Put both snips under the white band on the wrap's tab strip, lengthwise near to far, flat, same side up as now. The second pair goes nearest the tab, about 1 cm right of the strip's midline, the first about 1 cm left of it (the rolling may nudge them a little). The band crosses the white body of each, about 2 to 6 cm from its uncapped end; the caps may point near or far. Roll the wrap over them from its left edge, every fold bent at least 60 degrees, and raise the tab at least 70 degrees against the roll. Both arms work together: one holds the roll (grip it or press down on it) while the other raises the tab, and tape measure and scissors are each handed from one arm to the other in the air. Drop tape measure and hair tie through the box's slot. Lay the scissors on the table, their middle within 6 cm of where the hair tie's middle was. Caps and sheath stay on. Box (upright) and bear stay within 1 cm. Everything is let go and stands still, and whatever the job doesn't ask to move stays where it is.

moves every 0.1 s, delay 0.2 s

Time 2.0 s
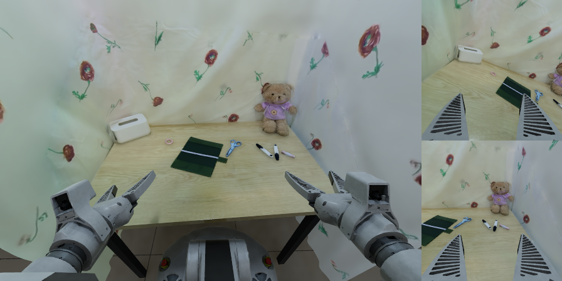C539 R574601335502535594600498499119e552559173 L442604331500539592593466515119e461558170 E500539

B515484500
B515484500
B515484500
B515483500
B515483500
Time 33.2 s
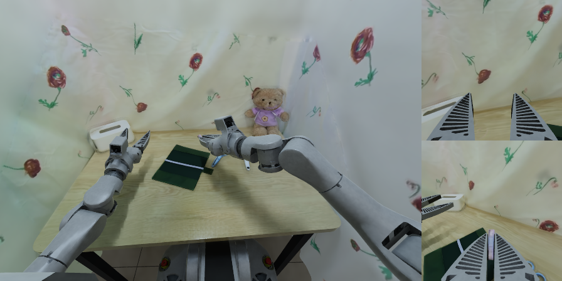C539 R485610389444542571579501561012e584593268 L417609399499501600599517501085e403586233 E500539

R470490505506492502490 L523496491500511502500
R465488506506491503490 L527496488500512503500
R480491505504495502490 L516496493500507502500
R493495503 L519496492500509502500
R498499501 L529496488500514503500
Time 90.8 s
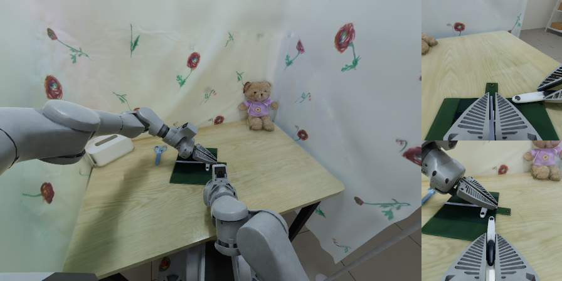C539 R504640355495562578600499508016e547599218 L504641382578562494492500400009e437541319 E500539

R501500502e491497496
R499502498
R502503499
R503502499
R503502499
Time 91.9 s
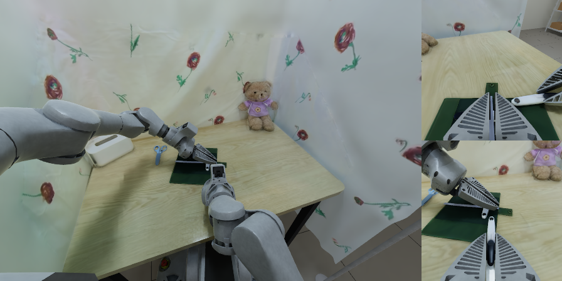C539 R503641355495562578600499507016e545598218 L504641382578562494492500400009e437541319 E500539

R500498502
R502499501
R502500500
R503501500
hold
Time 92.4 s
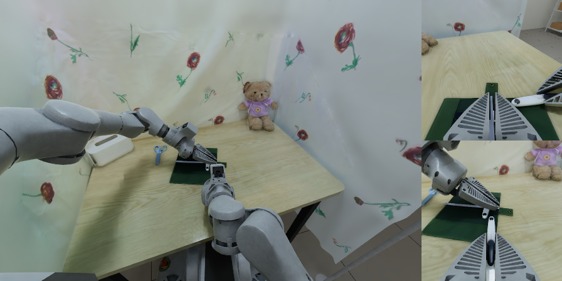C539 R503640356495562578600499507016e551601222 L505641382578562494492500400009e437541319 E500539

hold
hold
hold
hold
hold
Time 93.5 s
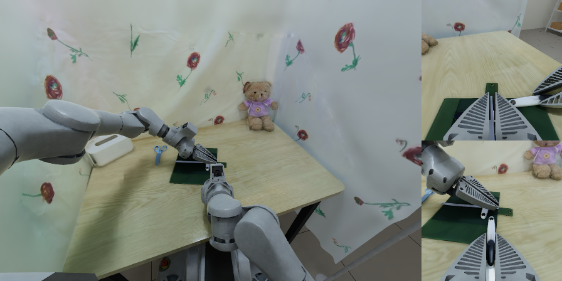C539 R503642359497562578600498506016e551601225 L505641382578562494492500400009e437541319 E500539

R501503501
R502502507500502499490 L499501499
R502502515500504499490 L499502499
R502501521500504499490 L499501499
R502501522500504499490e476493512
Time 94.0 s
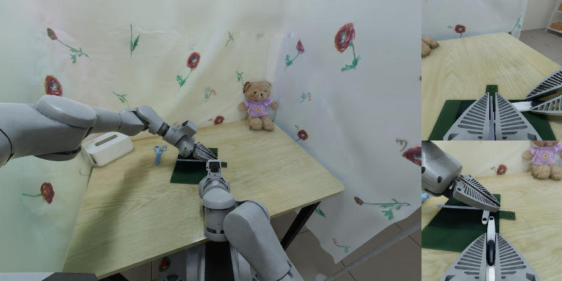C539 R502643363499562578600499502016e543600227 L505639383579561494492500400009e435539319 E500539

R503500522500504499490e476493512
R498501519499503501490
R501500512 L500503499
R502500505 L500504500
R502500501 L501503500500500500514
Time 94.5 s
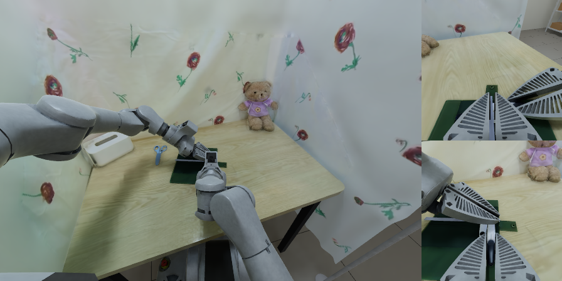C539 R502643373504562578600499496016e535598233 L505639383578562494492500400009e435539319 E500539

R502501501 L502501500500500500513
R502501501 L502500500500500500511
R503500501
R502500500
hold
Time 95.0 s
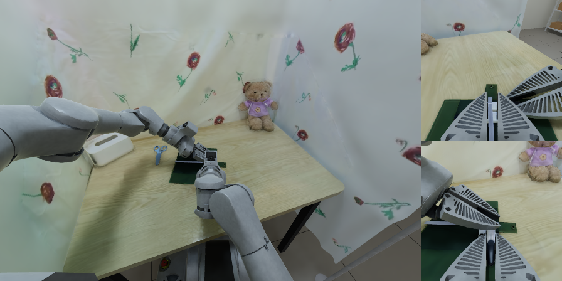C539 R501643374504562578600499496016e534598234 L505640382578562493492500400020e436540319 E500539

hold
R501500500500500500514 L489490501500500502500
R501500500500500500509 L478480502501500505500
R500500500500500500507 L482481505501499504500
Re503502501 L493488505501499501481e494488500
R501490501 L482498503502500507481
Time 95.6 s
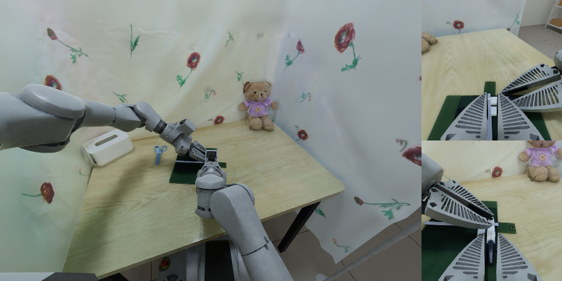C539 R502643374504562578600499496024e534598234 L500637382575565493492500400020e431533319 E500539

R500479503500500501500 L470497504503500514500
R498481503 L476494506502499511500
R501491515500501508476 L476492507502499511500
R505497528500501514476 L467499505503500515500
R504495524501501511500 L476495506503500511500
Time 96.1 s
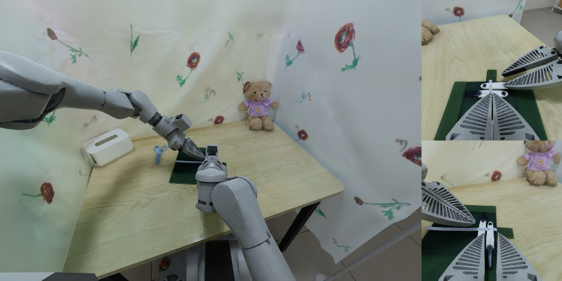C539 R503638375503563578600500496014e533597237 L489636383564577496492500400000e427521319 E500539

R501496524501501511500 L476494505503499511500
R502500530500501515500 L467498504503499515500
R503499524500501511500 L477496504502500511500
R501499524500501510500 L477496505502500512500
R502502529500501514500e513503523 L468499503502500516500
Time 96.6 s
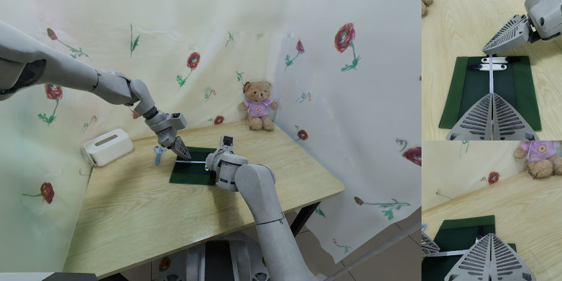C539 R506638388491562578597522493000e534598245 L474636384544590499493503400000e427508317 E500539

R503500523501502510500e516504518 L478496504502500512500
R505505512501501503500 L482498504502500510500
R501510504 L478502503502500511500
R499511502 L480502502502500511500
R499507502 L487500502501500508500
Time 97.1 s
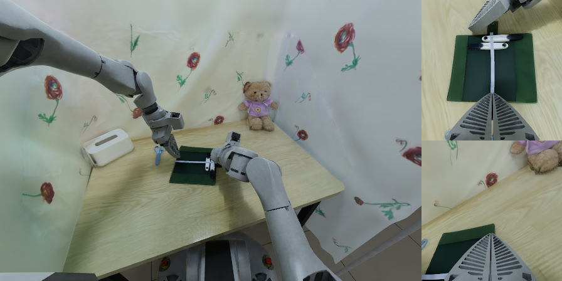C539 R507640397484561578593535492000e538599251 L462636386523597502493504400000e431501317 E500539

R499505501 L493504501501500507500
R499504501e510503501 L494508500501500507500
R499503501e512504501 L496508499501500506500
R501503501 L497507500500500505500
R501503500 L497507499500500504500
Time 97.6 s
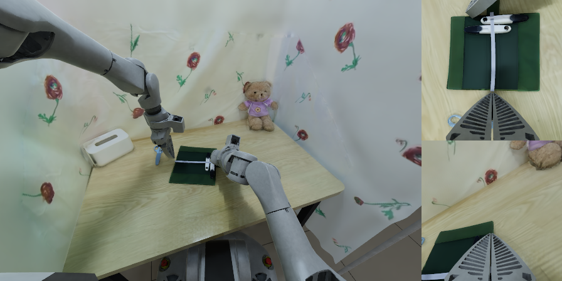C539 R507643397483560578593536492000e540600251 L456638386509599504492505400000e436499317 E500539

R500504499 L497507499500500504500
R500505499 L497507499500500504500
R500505499 L497507499500500504500
R499505498 L497505500
R499505498 L498503500
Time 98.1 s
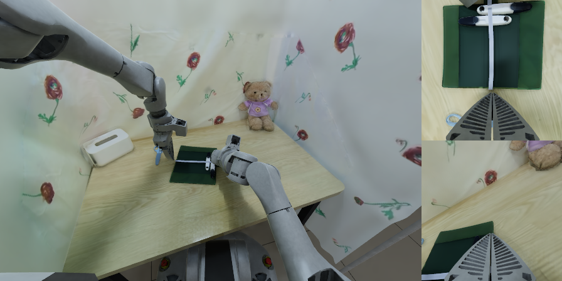C539 R507643398483560578593536492000e542600252 L455641386502600505492505400000e440499318 E500539

R500505498 L499502500
R500505498
R499505498
R499505498
R500505498
R500505498
R499505498
R499506498 L502502503
R500506498 L504505505500501500500
R500506497 L508504502
R500506497 L511501498
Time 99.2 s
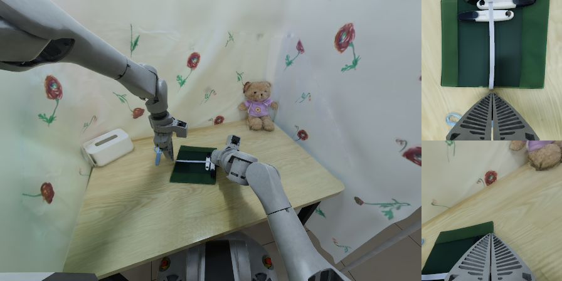C539 R507643398483559579593536492000e542600252 L454643387500600505492505400000e441501319 E500539

R500506497 L509496498
R500506497 L508493498
R500506497 L510490498
R500506497 L511490498
R500506497 L511491498
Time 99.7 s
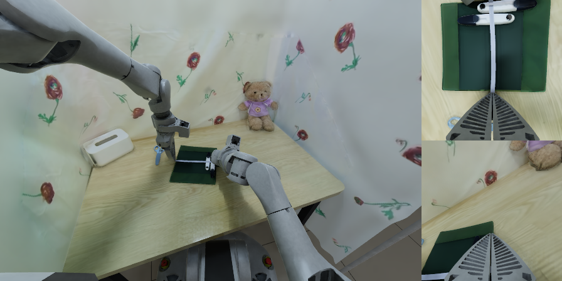C539 R507643398483559579593536492000e542600252 L456642388499600505491505401000e443501319 E500539

R500506497e507502501 L512492497
R500506497e507502501 L508494498499500497500
R500506498 L503495498499500495500
R499506498 L497498499499500493500
R499506497 L491500499499501492500
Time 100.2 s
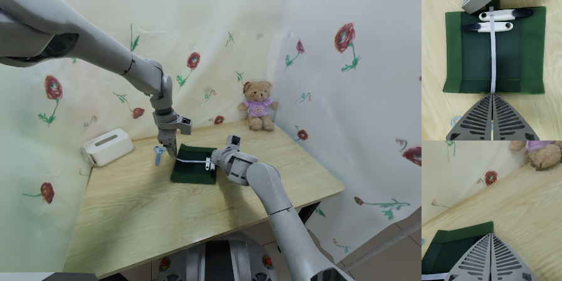C539 R507643398483559579593536493000e544601252 L458639388501600505491505401000e443499319 E500539

R500506497 L493506502499501492500
R500506497 L498512503499500492500
R499506497 L505509502499500492500
R499506497 L510503502499500492500
R500506497 L513497503499500493500
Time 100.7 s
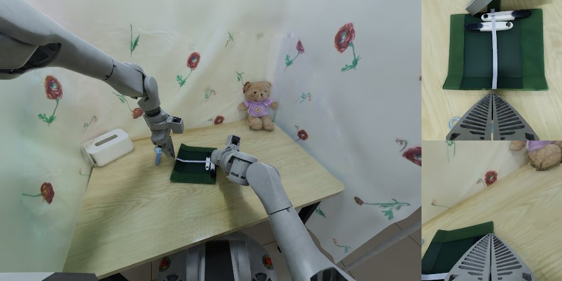C539 R507643398483559579593536493000e544601252 L456641389514599504491505401000e435503319 E500539

R500506497 L514494503499500494500
R499506497 L518494503499500495500
R499506497 L520496503499500496500
R500506497 L522498502499501497500
R500506497 L521500501499501497500
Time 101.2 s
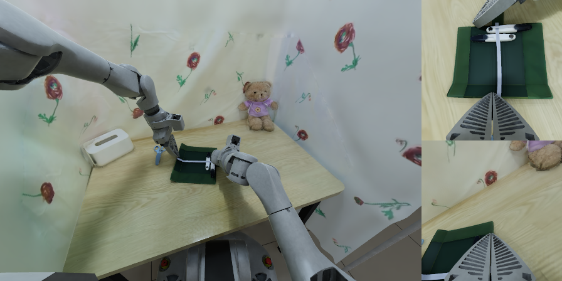C539 R507643398483559579593536493000e544601252 L461640391522597503492505400000e434507319 E500539

R499506497 L520501501499500496500
R499506497 L519502501499500496500
R500506497 L507499507500500502500
R500506497 L496496512501500508500
R499506497 L496496509501500507500
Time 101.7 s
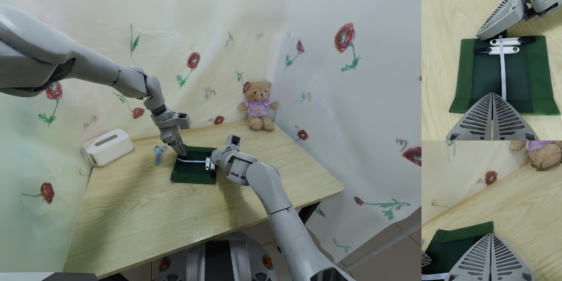C539 R507643398483559579593536493000e544601252 L469641393525597503492505400000e438510320 E500539

R499506497 L496500509500500506500
R500506497 L494503510500500506500
R500506497 L496505509500500505500
R499506497 L498504504500500503500
R499506497 L500505502500500503500
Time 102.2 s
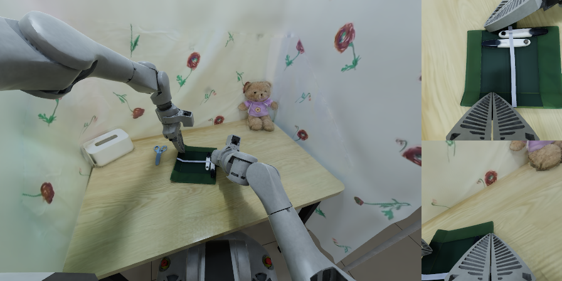C539 R507643398483559579593536493000e544601252 L466640399514599504491505401000e446512322 E500539

R500506497 L501505502500500503500
R500506497 L502506502500500503500
R499506497 L502506502500500503500
R499506497 L501504501
R500506497 L502504499499500502500
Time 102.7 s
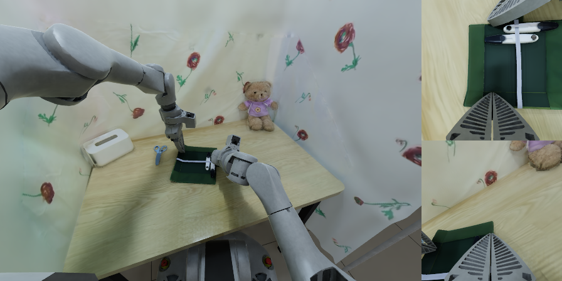C539 R507643398483559579593536493000e544601252 L466643401509600505491506401000e451516322 E500539

R500506497 L502505498500500502500
R499506497 L503505498
R499506497 L501502498
R500506497
R500506497
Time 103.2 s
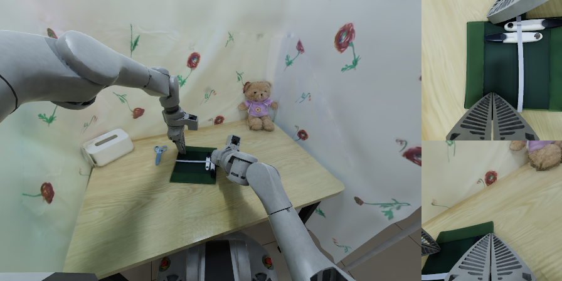C539 R507643398483559579593536493000e544601252 L466645401506600505491505401000e454517322 E500539

R499506497
R499506497
R500506497
R500506497
R499506497
R499507497 L492494498500500502500
R500507497 L484489495
R500507497 L477490489500500503500
R499507497 L472494483501499504500
R499507497 L481496487501499503500
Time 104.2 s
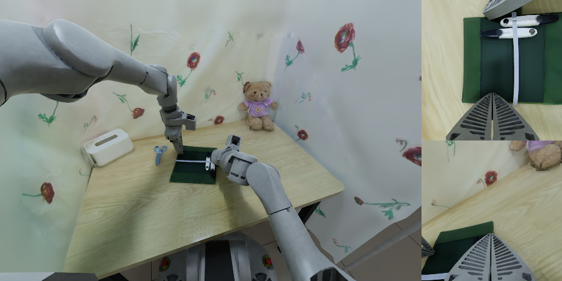C539 R507643398483559579593536493000e544601252 L462643399503600504491505401000e451513322 E500539

R500507497 L489498485
R500507497 L491503481
R500507497 L494502485
R500507497 L500501492
R499507497 L504502494
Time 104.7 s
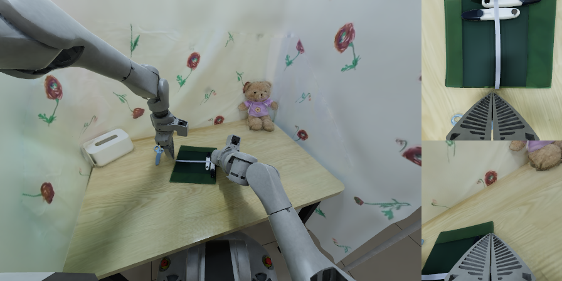C539 R507643398483559579593536493000e544601252 L454643390500600505491505401000e443504320 E500539

R500507497 L505502495
R500507497 L506501498
R500507497 L508500499
R500507497 L510500499
R500507497 L510496499
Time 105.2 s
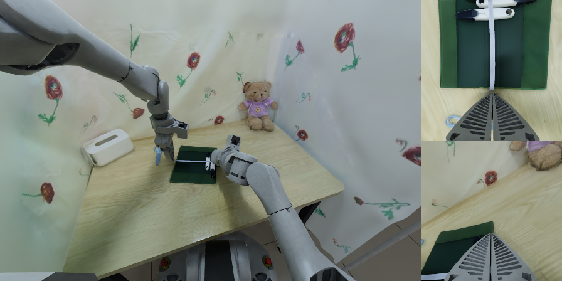C539 R507643398483559579593536493000e544601252 L455644388499600505492505400000e442502319 E500539

R500507497 L509493499
R500507497 L507494500
R500507497 L507495499
R500507497 L508495499
R500507497 L508494499
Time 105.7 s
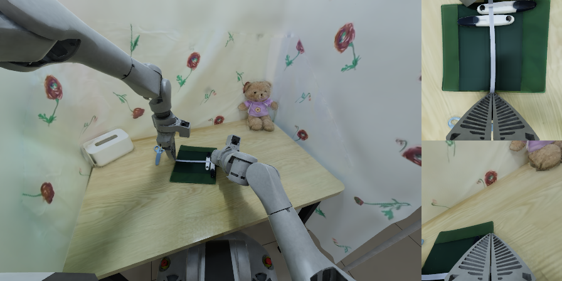C539 R507643398483559579593536493000e544601252 L457642388499600506492505401000e443501319 E500539

R500507497 L508496499
R500507497 L508496498
R500507497 L509496498
R500507497 L509495498
R500507497 L507497498
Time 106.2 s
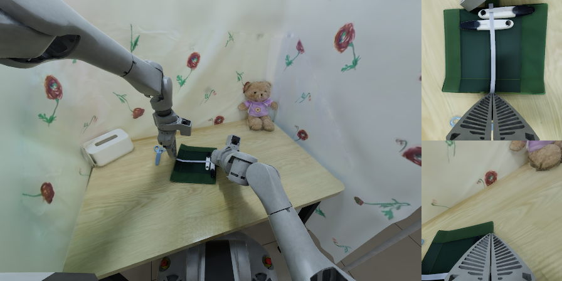C539 R507643398483559579593536493000e544601252 L458640388499600506492505401000e444499319 E500539

R500507497 L505499499
R500507497 L505499499
R500507497 L505499499
R500507497 L504500499
R500507497 L504500499
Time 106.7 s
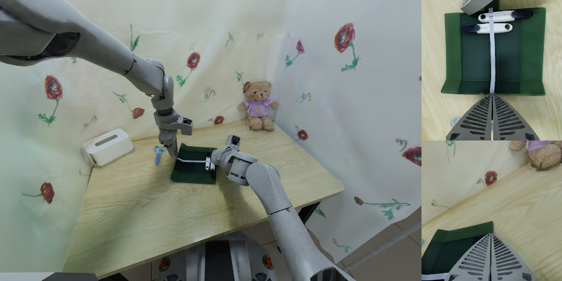C539 R507643398483559579593536493000e544601252 L459639387499600506491505401000e444499319 E500539

R500507497 L503500500
R500507497
R500507497
R500507497
R500507497
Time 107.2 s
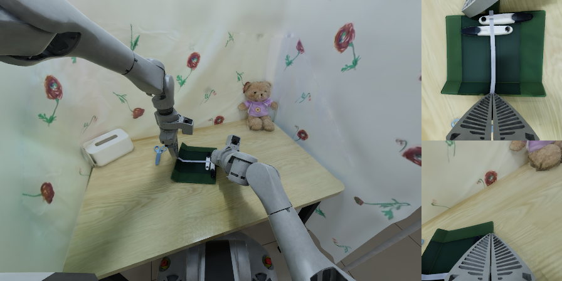C539 R507643398483559579593536493000e544601252 L460639387500600505492505400000e444499319 E500539

R500507497
R500507497 L497498499499501498500
R500507497 L495497499499501496500
R500507497 L489499502500500495500
R500507497 L485501503500500494500
R500507497 L488507504500500493500
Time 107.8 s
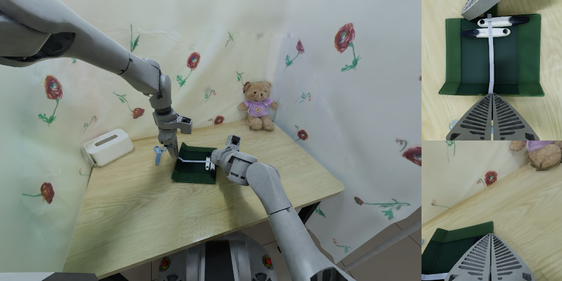C539 R507643398483559579593536493000e544601252 L460639387504600504491504400000e442499318 E500539

R500507497 L493513504499500493500
R500507497 L500510504499501493500
R500507497 L506504504500501493500
R500507497 L507499504500501495500
R500507497 L508496504499500495500
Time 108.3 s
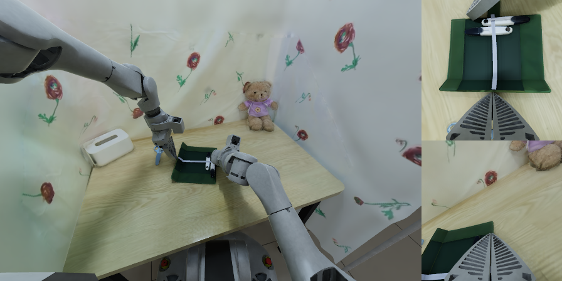C539 R507643398483559579593536493000e544601252 L458642389517598503491505400000e435504319 E500539

R500507497 L513496504499500496500
R500507497 L515498504
R500507497 L517499503500501498500
R500507497 L516501503500500497500
R500507497 L514503502
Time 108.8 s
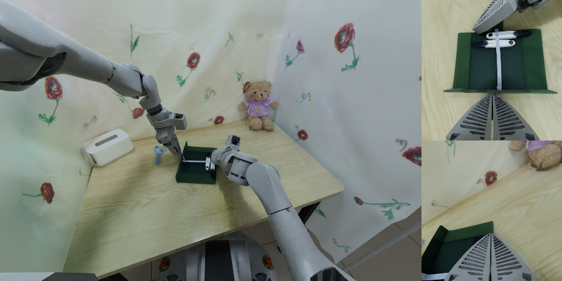C539 R507643398483559579593536493000e544601252 L465640391524597503491505401000e435507320 E500539

R500507497 L514504502500500498500
R500507497 L502501508500500504500
R500507497 L491498514501500509500
R500507497 L492498511501500507500
R500507497 L491503509501500506500
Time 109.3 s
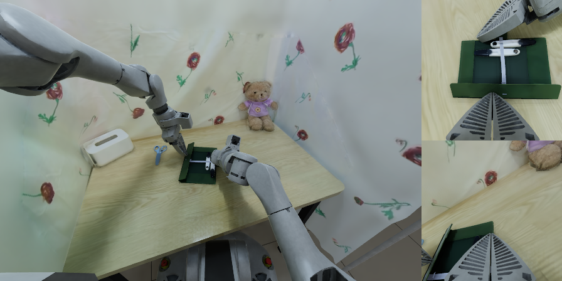C539 R507643398483559579593536493000e544601252 L470640394524597503492505400000e440510321 E500539

R500507497 L489506510500500507500
R500507497 L490507510500500507500
R500507497 L494506506501500505500
R500507497 L496506503501500504500
R500507497 L496506504500500505500
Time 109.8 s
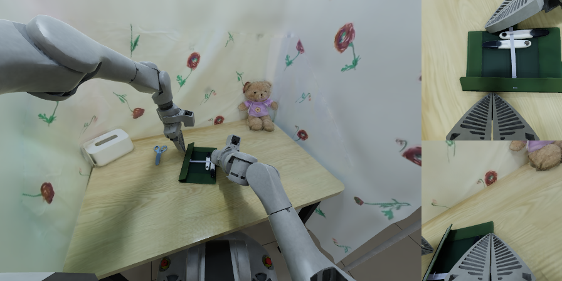C539 R507643398483559579593536493000e544601252 L467641399514599504492505400000e448513322 E500539

R500507497 L497507505500500505500
R500507497 L498507503500500504500
R500507497 L497506502500500503500
R500507497 L497505501501500503500
R500507497 L498506500501500503500
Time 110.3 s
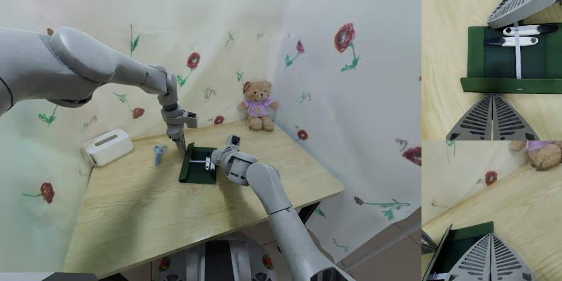C539 R507643398483559579593536493000e544601252 L467643401509600504492505400000e453517322 E500539

R500507497 L498504501
R500507497 L497502502
R500507497 L495501501
R500507497 L496501501
R500507497 L496501501
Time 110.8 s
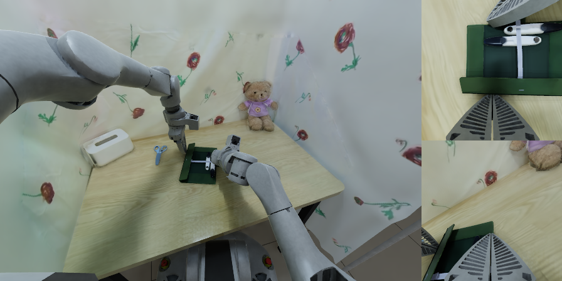C539 R507643398483559579593536493000e544601252 L468645401507600504492505400000e454518322 E500539

R500507497 L497500501
R500507497 L498500501
R500507497 L499500500
R500507496
R500507497 L501501501500500502500
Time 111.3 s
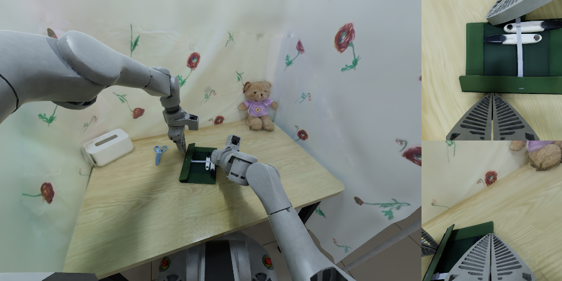C539 R507643398483559579593536493000e544601252 L467645401506600505492505400000e455518322 E500539

R500507497 L503502502
R500507497 L507503499
R500507497 L508502498
R500507497 L507500498
R500507497 L506499498499499498500
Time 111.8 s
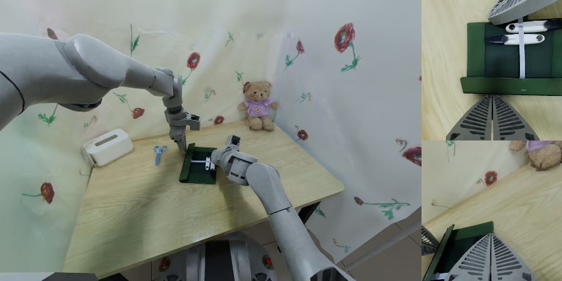C539 R507643398483559579593536493000e544601252 L468645401504600505492505400000e456519322 E500539

R500507497 L505495498499500493500
R500507496 L505491498499500489500
R500507497 L506489500499500485500
R500507497 L508488500498501483500
R500507496 L510490499498501483500
